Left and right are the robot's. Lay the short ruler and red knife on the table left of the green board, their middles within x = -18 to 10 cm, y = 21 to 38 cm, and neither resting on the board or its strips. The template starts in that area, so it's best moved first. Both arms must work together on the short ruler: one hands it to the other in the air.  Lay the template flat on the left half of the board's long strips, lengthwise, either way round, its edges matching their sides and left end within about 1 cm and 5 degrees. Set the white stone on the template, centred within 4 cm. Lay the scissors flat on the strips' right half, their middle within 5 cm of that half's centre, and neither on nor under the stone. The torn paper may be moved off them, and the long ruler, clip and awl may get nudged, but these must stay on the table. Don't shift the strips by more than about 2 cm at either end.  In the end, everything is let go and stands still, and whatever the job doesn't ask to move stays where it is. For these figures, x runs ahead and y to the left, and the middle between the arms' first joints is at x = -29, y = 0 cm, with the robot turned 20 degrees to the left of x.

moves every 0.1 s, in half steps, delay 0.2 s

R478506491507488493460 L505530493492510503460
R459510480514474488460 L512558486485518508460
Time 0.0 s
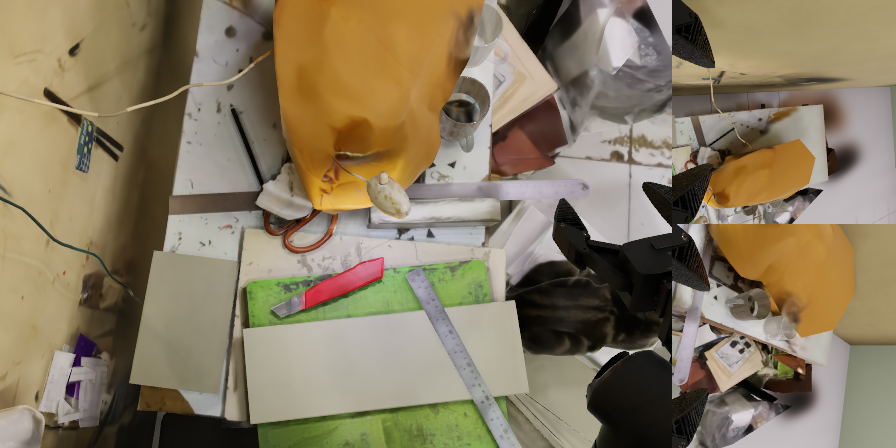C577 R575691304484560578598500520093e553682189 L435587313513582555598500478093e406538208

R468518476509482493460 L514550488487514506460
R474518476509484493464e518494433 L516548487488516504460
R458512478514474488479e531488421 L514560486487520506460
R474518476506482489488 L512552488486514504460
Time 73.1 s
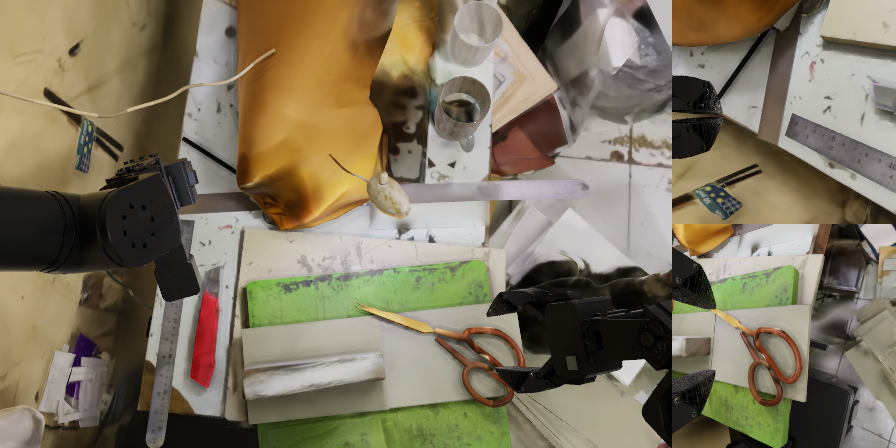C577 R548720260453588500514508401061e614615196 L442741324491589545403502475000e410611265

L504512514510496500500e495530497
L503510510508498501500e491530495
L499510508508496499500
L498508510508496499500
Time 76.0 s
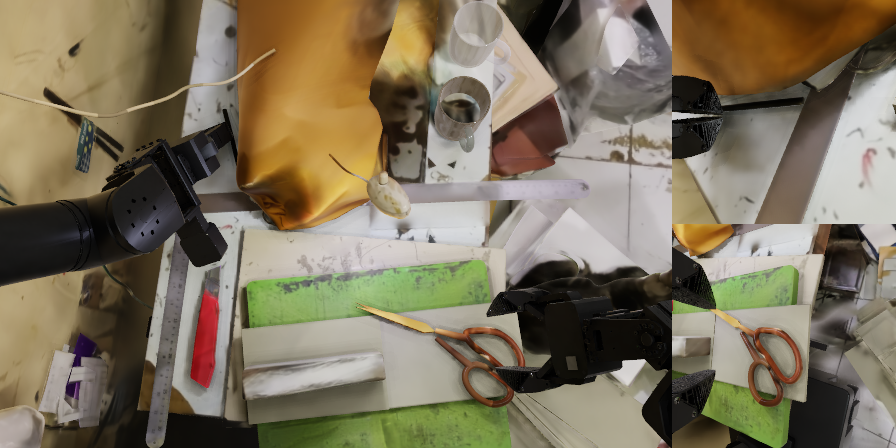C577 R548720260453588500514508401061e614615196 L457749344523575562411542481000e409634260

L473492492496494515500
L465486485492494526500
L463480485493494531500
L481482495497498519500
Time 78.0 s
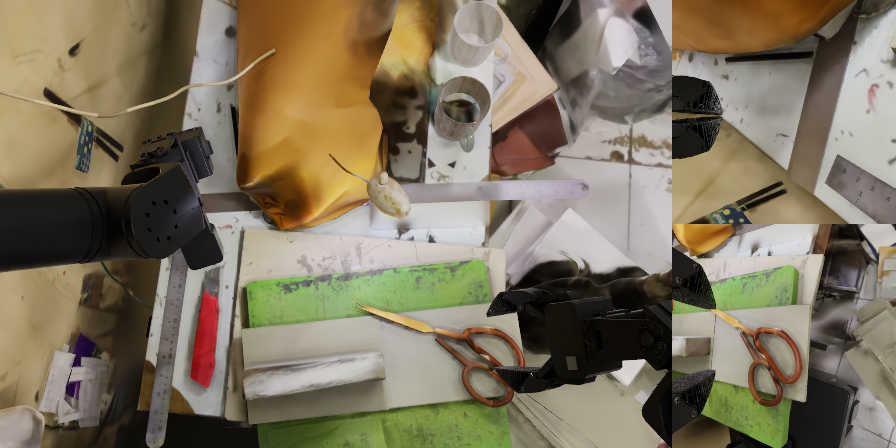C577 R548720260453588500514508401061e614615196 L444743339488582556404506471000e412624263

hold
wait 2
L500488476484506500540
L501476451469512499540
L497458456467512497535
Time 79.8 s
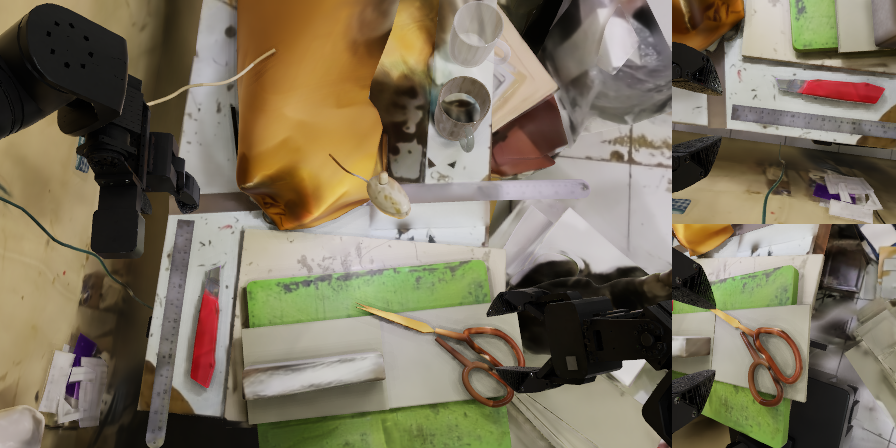C577 R548720260453588500514508401061e614615196 L443726304498599487400498498041e410609265

L502490484490504500500
L500492486490504500500
L500494488492504499500
L499494490494502499500
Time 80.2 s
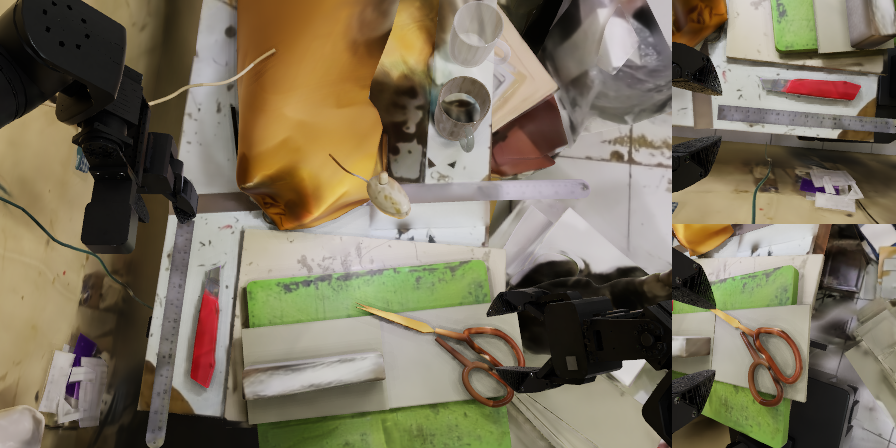C577 R548720260453588500514508401061e614615196 L443723300498597478400499502041e413611265

L500494490492502499500e502522500
L500494490492502501500e506526499
L507496491493502497500
L505496495
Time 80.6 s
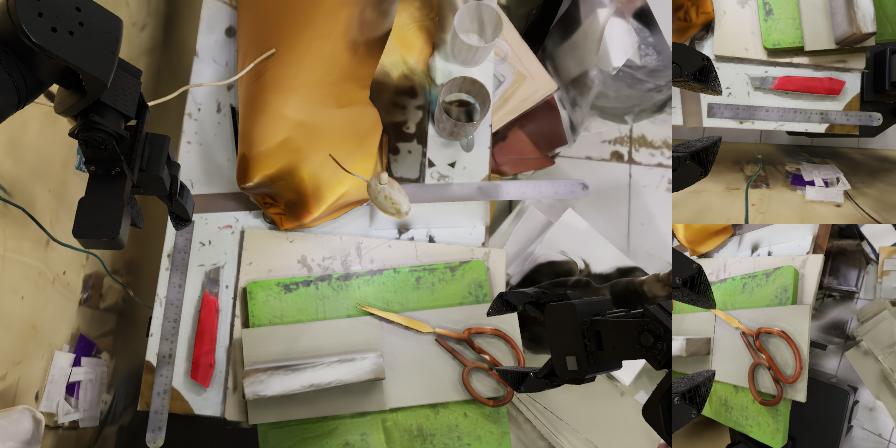C577 R548720260453588500514508401061e614615196 L442722297497596472400499505041e415614265

L504500501
L504500501
L504500501
L504500501
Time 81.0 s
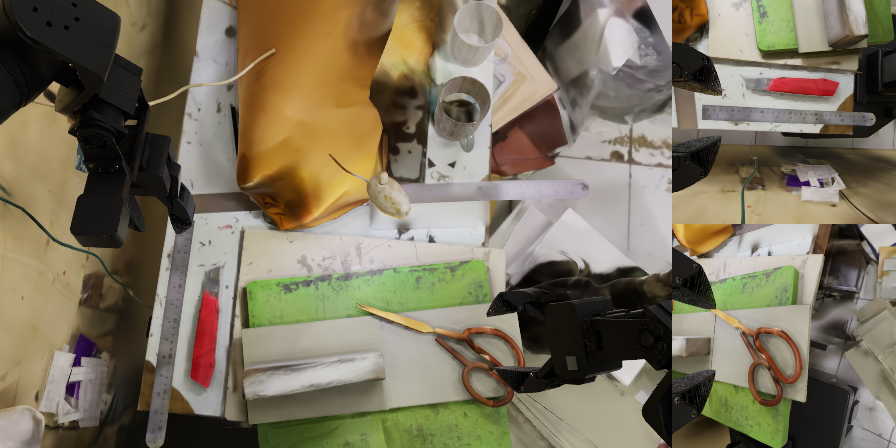C577 R548720260453588500514508401061e614615196 L443721296498595470400500506041e416616265

L504500501
hold
hold
hold
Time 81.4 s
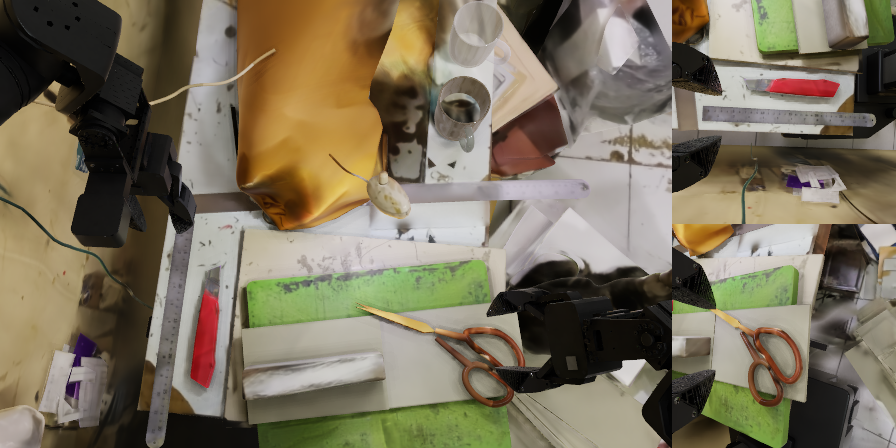C577 R548720260453588500514508401061e614615196 L443721296498595470400500506041e416617265

hold
hold
hold
hold
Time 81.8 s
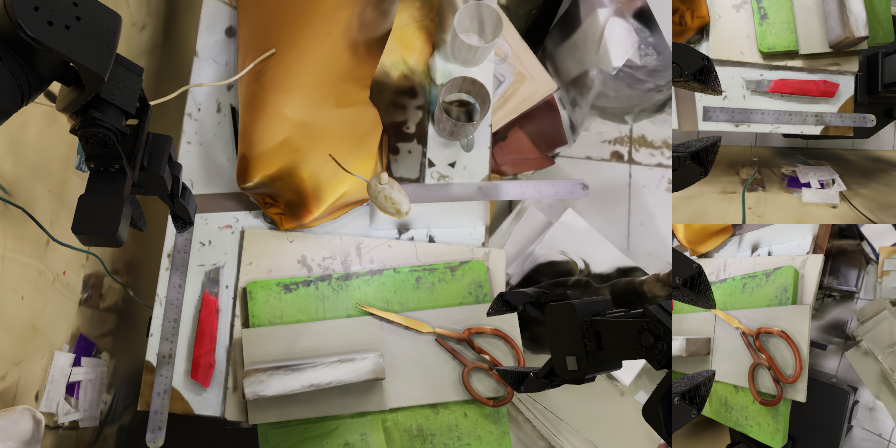C577 R548720260453588500514508401061e614615196 L443721297498595470400500506041e416617265

hold
hold
hold
hold
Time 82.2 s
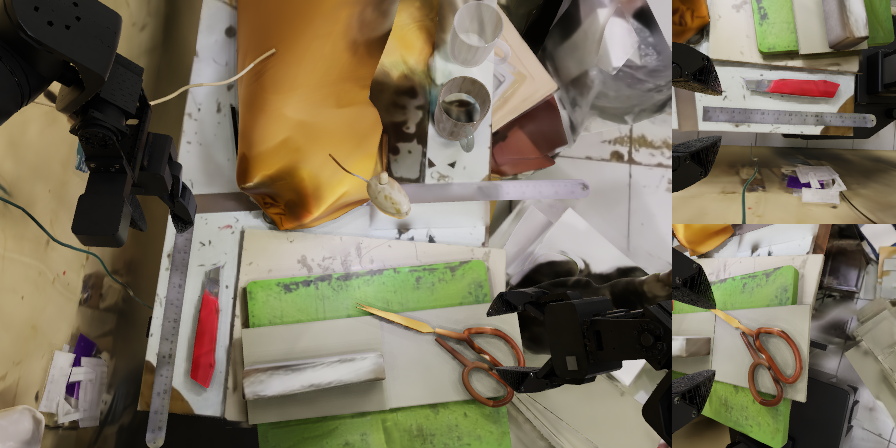C577 R548720260453588500514508401061e614615196 L443721297498595470400500506041e416617265

hold
hold
hold
hold
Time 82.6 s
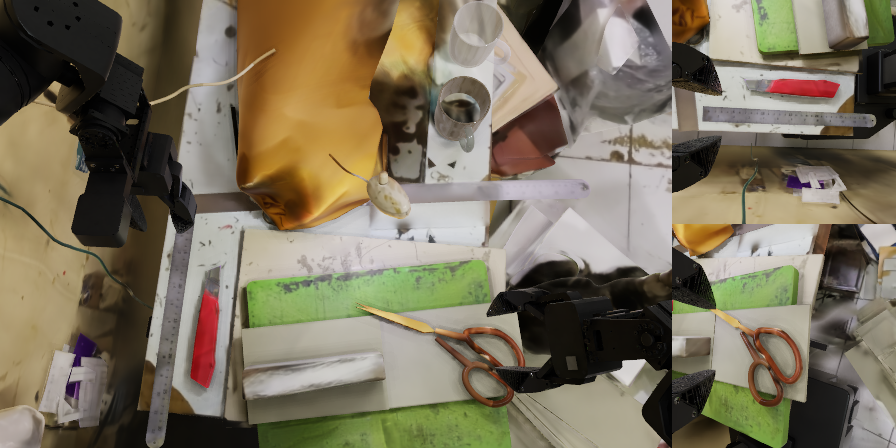C577 R548720260453588500514508401061e614615196 L443721297498595470400500506041e416617265

done
